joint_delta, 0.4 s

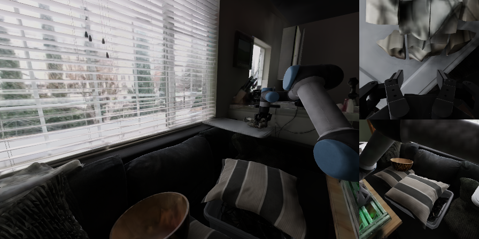R joints -241 -38 54 -111 -89 -14, 523 -657 411, 5 -5 -100, -73 -69 0, 56. Camera 237 704 726, 66 -72 -21, -74 -67 -2

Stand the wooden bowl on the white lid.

R491368608418521522519
